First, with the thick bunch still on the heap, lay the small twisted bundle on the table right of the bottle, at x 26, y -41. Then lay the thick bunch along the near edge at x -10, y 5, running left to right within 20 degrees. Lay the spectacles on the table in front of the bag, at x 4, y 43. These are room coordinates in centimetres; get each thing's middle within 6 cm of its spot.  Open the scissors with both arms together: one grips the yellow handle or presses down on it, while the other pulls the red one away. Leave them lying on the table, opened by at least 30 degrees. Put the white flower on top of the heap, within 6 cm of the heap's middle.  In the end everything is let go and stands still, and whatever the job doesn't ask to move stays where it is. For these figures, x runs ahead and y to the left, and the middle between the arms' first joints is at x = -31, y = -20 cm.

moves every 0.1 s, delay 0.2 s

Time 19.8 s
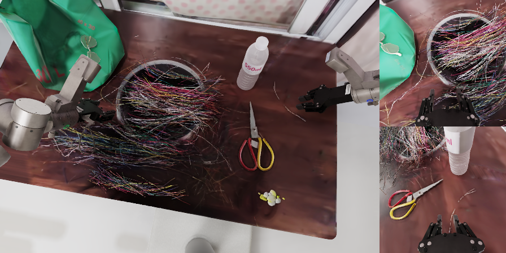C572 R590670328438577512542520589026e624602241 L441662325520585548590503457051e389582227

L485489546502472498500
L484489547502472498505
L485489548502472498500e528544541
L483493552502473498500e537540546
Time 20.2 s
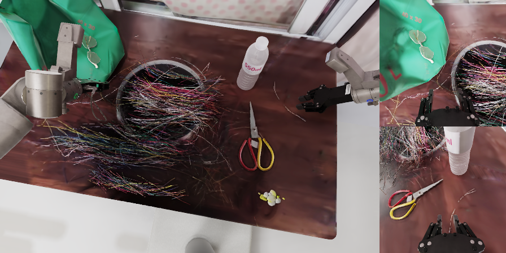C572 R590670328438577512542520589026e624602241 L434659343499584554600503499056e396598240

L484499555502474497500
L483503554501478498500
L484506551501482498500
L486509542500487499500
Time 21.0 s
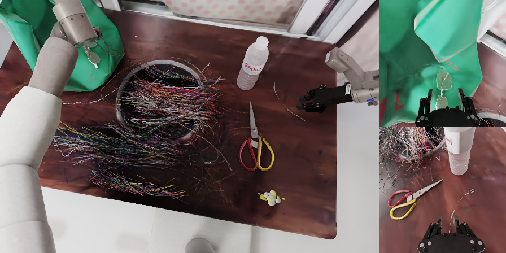C572 R590670328438577512542520589026e624602241 L422662379473583549588500548058e424609268

hold
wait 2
L498505504500502500500
L496512508500503500500
L494517509500503500500
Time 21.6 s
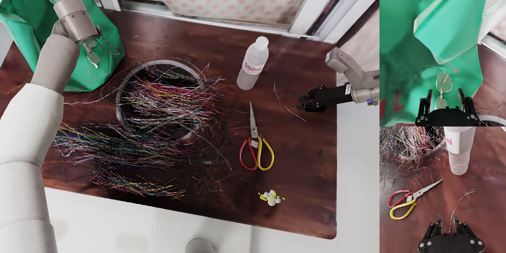C572 R590670328438577512542520589026e624602241 L422662380474583550588500547058e425609270

L495517509500503499500
L496513505
L498509501
L500505500500500500481
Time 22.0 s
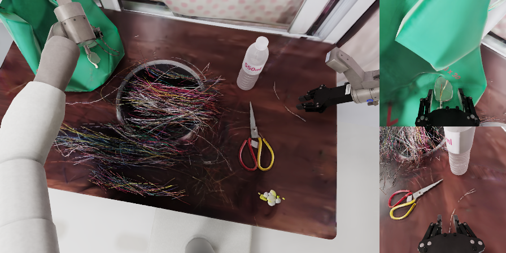C572 R590670328438577512542520589026e624602241 L420669383476583551590499544058e427608271

L501502500500500500481
L500502500499500500465
L500503500499500500475
L501505498499500500464
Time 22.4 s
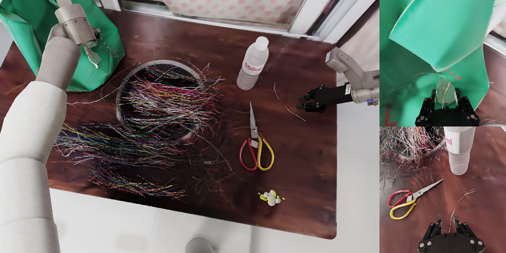C572 R590670328438577512542520589026e624602241 L420669384476583551590499544036e428608272

L501507497499500500468
L501507496499501500469
L501508496498501500470
L501508496
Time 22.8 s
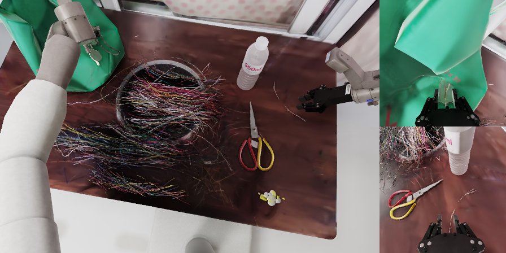C572 R590670328438577512542520589026e624602241 L420668384476582552590499544030e428608272

L501508496
L504498493
L507488490
L509483488499500500474
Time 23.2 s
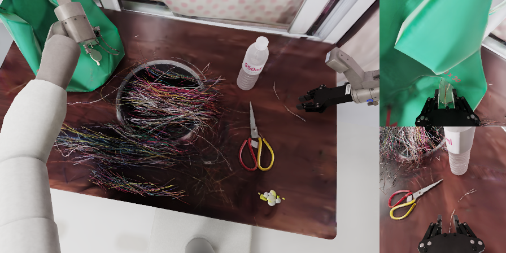C572 R590670328438577512542520589026e624602241 L420667384476582551590500544026e427608271

L510481488500500500481
L508487494501501499482
L503496499500501500483
L499501499499500500483
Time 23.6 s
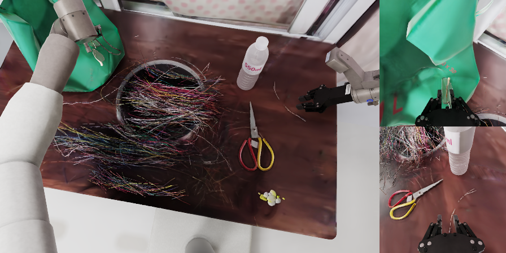C572 R590670328438577512542520589026e624602241 L424660380476583551590500544018e425608270

hold
hold
hold
hold
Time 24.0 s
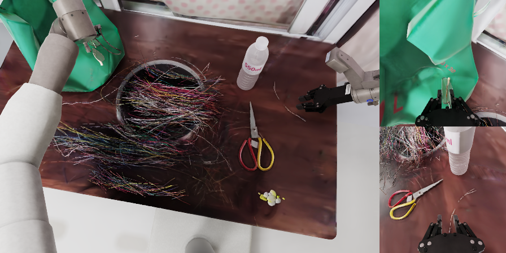C572 R590670328438577512542520589026e624602241 L424661379476583550590500544018e421609267

L498500486500506500490
L496499472501511500490
L489500457500516501490
L490501448500520501490
L488500444500521501490
L488501442499522502490
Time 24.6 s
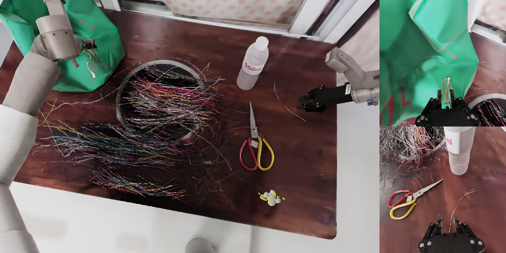C572 R590670328438577512542520589026e624602241 L422660365489583555597498523018e407606253

L486501442499522502490
L486502441499521502490
L476508443499523502490
L468513444498525502490
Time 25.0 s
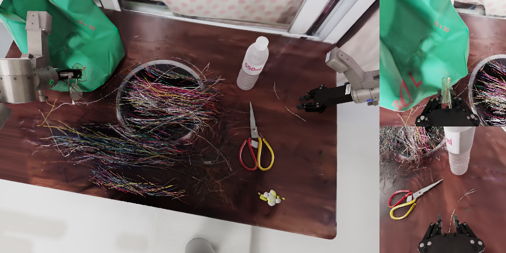C572 R590670328438577512542520589026e624602241 L417659343507582557599498490018e391589232

L451522454498525503490
L439528467498524503490e502481501
L433533477498521502490e500512512
L431534482498520502490
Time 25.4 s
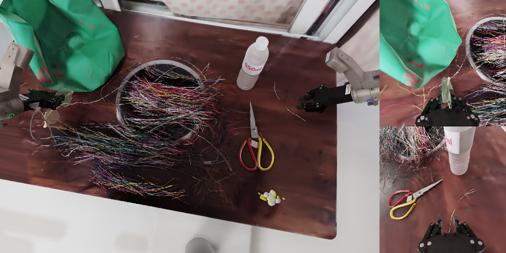C572 R590670328438577512542520589026e624602241 L402665327528582550588499452018e389575222

L444532489499515500490
L456528496501511500490
L479521502502505499490
L494515505
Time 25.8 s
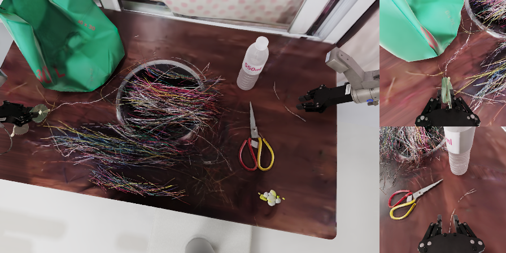C572 R590670328438577512542520589026e624602241 L379679321538584539571500430018e389587227

L500507502500500500536
L500503500500500500536
L501501499500500500529
L500501499500500500510
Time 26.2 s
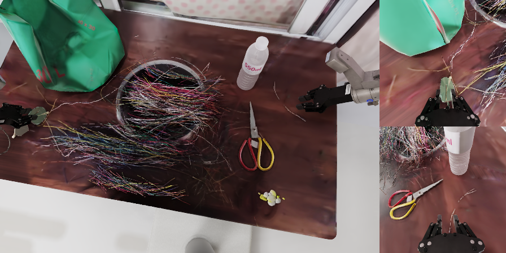C572 R590670328438577512542520589026e624602241 L378682323539583540572500430043e391596230

hold
hold
hold
hold
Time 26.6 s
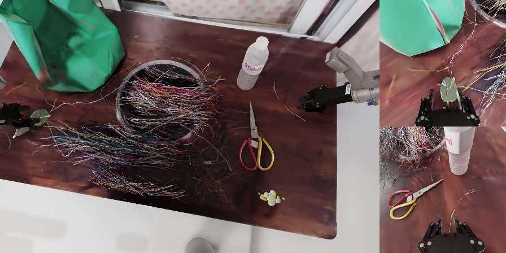C572 R590670328438577512542520589026e624602241 L378683323539583541572500430052e391593229

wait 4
L500485499
L501470500
L520461498500502500495
L541461494500504500495
L560478487499508501488
Re500492503 L570493485498508500490
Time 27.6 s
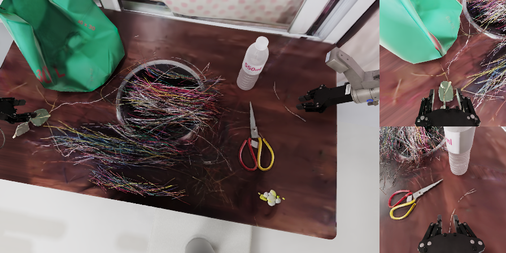C572 R590670328438577512542520589026e624602241 L385668323540582541571501429049e389582226

Re501491503 L576499484498508499485
R503501500 L575497486499508499490e505473499
L576496487500508499486e504480501
L575497487500508500490
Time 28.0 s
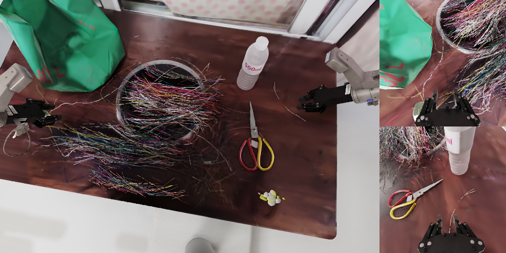C572 R590670328438578512542520589026e625600242 L414665317544582537563500423032e389568223

L576496487500508499486
L576495488500508498491
R495503491498504498500 L577496489501508498489
R489506482496507497500e520491482 L577497489502508498493
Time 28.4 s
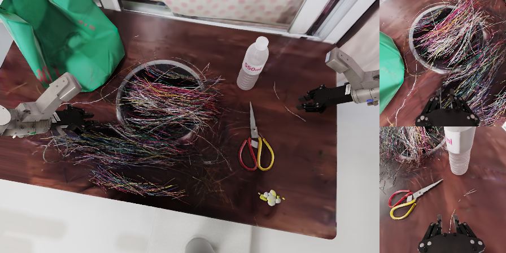C572 R590670328438577512542520589026e626600240 L443665311548582532556500417016e390568224

R483510467493510495500e525492474 L578498488501508497494
R482513460490513492500 L577499488501508496500
R476512456490514493500 L578499489502508496500
R475513455490515493500 L578500489502508496500e521587514
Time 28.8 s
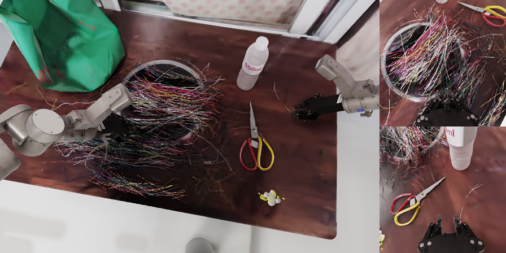C572 R584673319446583514558524578026e632599233 L472666305552581527546500411005e390586227

R477512458494515490500 L579500489502508494495e530580518
R479511463498516487500 L579501488501508493495
R481508469501514486500 L578504486501508495500
R485508473503513484500 L576506487502508496500
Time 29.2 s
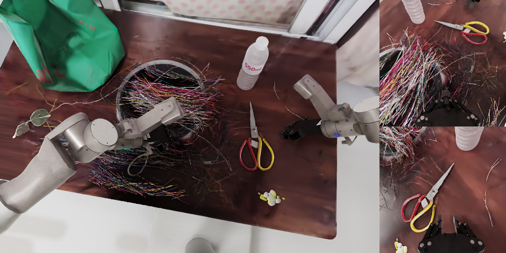C572 R576678305464591519579519558026e636604224 L502668299558578522536500407000e400615233

R487506478503510487500 L575507486501508496500
R489505481502507488500 L574508486501508496500
R492504486501504493500e498497506 L573508486501508496500
R493502492e504486507 L570509486501508496500
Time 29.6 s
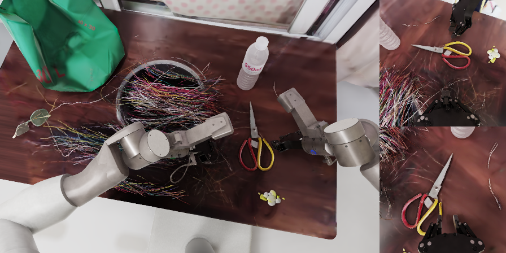C572 R573680299485595526589502545026e634611221 L532671292564574517526500403000e418631242

R503499499 L548517491500505498500
R502499500 L526524495500503499500
L509517500
Re502492503 L502506500
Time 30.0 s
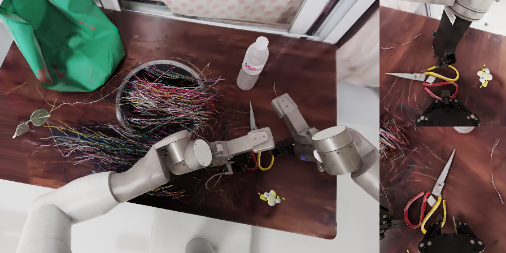C572 R571680297487595527590500544026e634610222 L552678288569572513518500402000e432638247

Re502492504
hold
hold
hold
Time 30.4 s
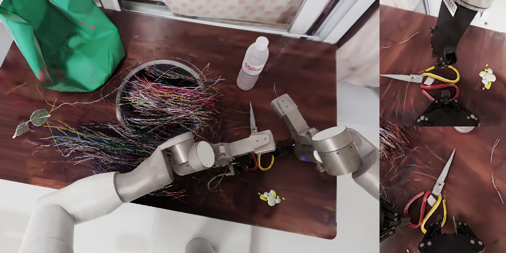C572 R571680297487595527590500544026e635608223 L552680287568572512518500402000e433639247

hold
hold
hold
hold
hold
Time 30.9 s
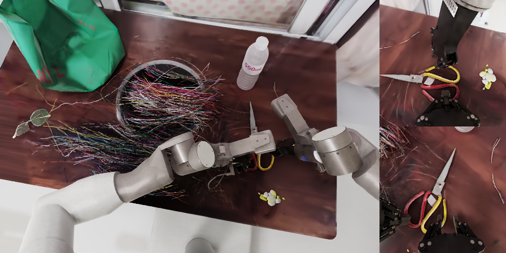C572 R571680297487596526590500545026e635608223 L552679288568572512518500402000e433639247

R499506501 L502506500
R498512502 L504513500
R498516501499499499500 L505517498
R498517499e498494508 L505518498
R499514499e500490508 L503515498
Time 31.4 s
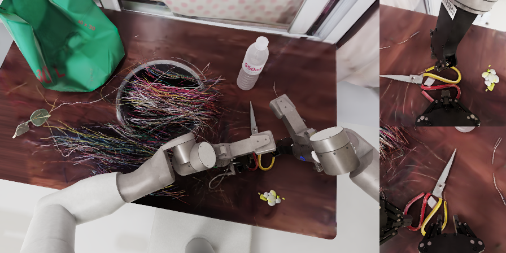C572 R571684298487595527589500545026e634608224 L554683288569572513518500402000e434639247

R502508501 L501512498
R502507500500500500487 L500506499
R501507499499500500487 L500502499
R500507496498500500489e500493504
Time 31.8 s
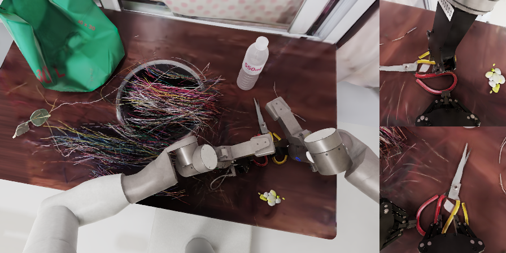C572 R570687299487595528589499546022e634606226 L555687288568572513518500402000e435640247

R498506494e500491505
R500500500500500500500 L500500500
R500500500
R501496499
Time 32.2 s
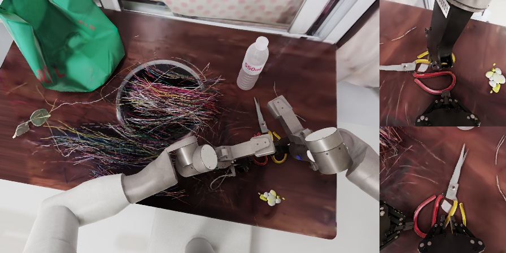C572 R571687300486595528590500545011e634605226 L555687288568572513518500402000e435640247

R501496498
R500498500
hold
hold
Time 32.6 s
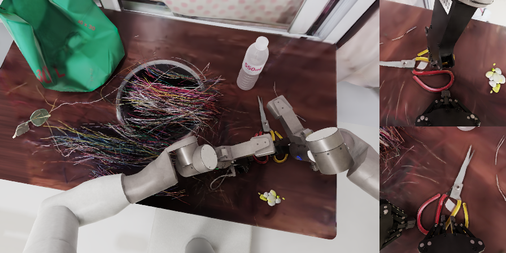C572 R571686299487595528589499545011e635604226 L555688288568572513518500402000e435640247

R502491501500500500508 L500490500
R504483502499499500508 L500480500
R514485508497496498510 L511480506
R524492512496494497506 L521487511
R529497515496495496506e501477510 L525495512
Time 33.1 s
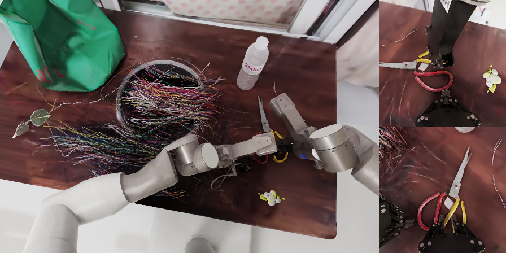C572 R572682299486596524588501548020e635601227 L556683289568572512518500402000e438640248

R528500512495495496500e499474513 L525500512
R518499510498497497500 L514502507
R507498505 L504500502
hold
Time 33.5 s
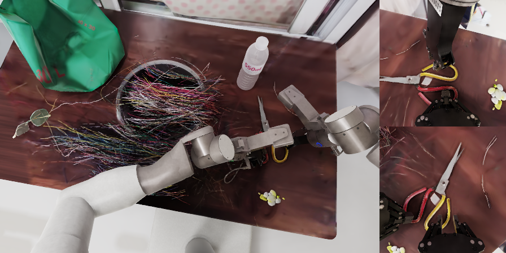C572 R582681303489598518584500554025e635595230 L565681292568572512518500402000e445640252

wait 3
R499506501 L498509502
R498512502 L496518503
R498515502 L495520502
R498516501e494495510 L497514500
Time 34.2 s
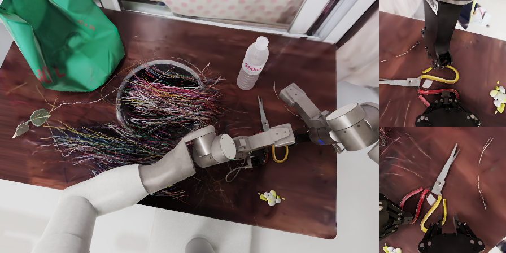C572 R582683304489598518584500554026e635594231 L565684293569571513518500402000e445640252

R498513501e495492509 L499507500
R502508502 L499503500
R501504502500500499488
R500504500500500499488
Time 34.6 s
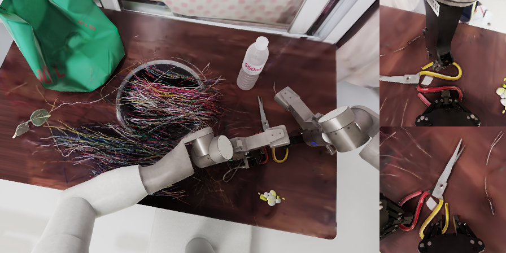C572 R581688304489598518584500554026e633594233 L564687293568572513518500402000e445640251

R500503500500500500489
R500502499499500500495e499490504
R501501500500500500487e499490504
R502500501500499499488
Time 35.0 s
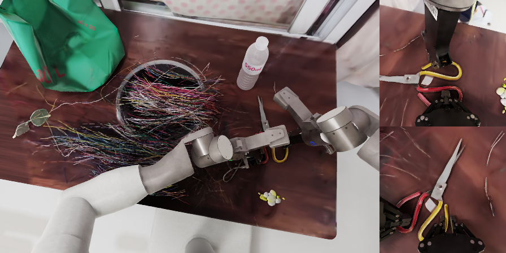C572 R581689304489598517584500554011e633593234 L564687293568572513518500402000e445640251

R501500500500500500495
R500500500500500500495
R500500500500500500495
hold
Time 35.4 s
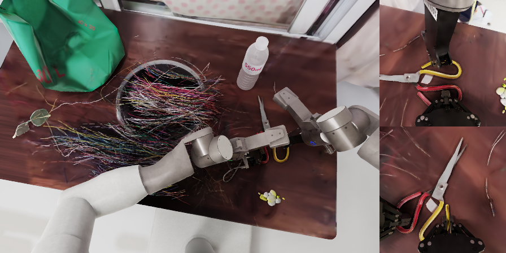C572 R581689304489598517584500554005e633591235 L564688293568572512518500402000e445640251

hold
hold
hold
R499499499 L499500499
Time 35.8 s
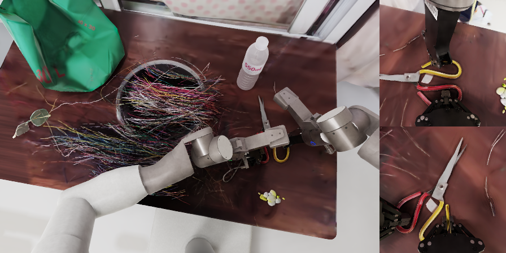C572 R582689304489598517584500554005e633591235 L564688293568572512518500402000e445640251

R498498498 L498500498
R495498496 L494499496
R494498495 L490499496
R493499494e499493503 L483499498
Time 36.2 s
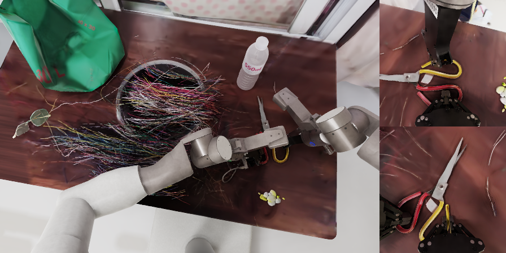C572 R580689304489598517584500555005e633591235 L563688293568572512518500402000e443640251

R493501493e499492504 L480499499
R495499496 L478499503
R495499497 L478499506
R497500498 L479499511
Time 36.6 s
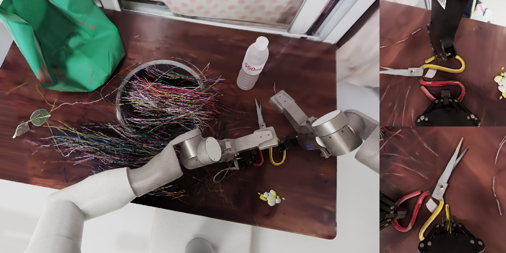C572 R578689301489598517584500554005e632589236 L555688293568572512518500402000e437639249

R498500499 L482498514
Re499493503 L486498515
Re498491504 L487499515
L492499511
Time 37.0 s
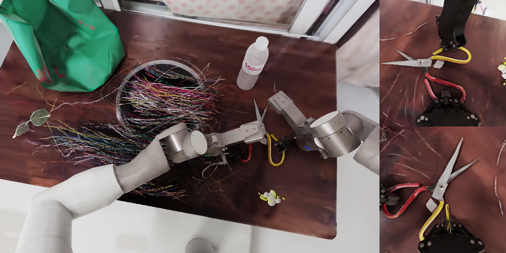C572 R577689301489598517584500554005e632589236 L548688298568572512518500402000e432636250

L495499508
L498499504
L499499502
hold
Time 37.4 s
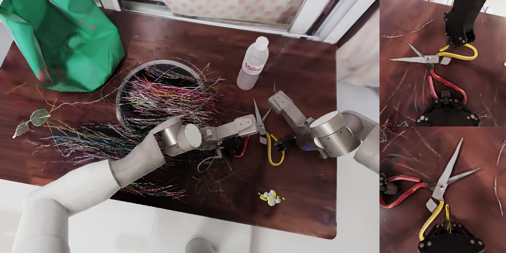C572 R577688301489598517584500555005e632587237 L545688301568572512518500402000e430635251

hold
hold
hold
hold
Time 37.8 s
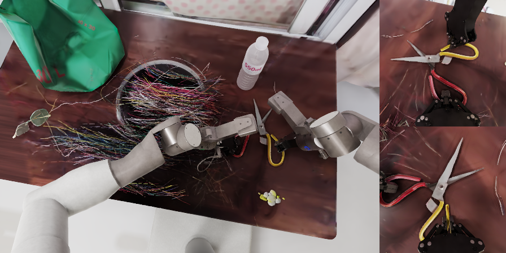C572 R577688301489598517584500555005e632587237 L545688301568572512518500402000e430635251

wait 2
R500495500500500500518 L500486500
R500490500500500500518 L500471500
R500478492500496500528 L484458501501499500514
R500467484500492499517 L467454500501498501509
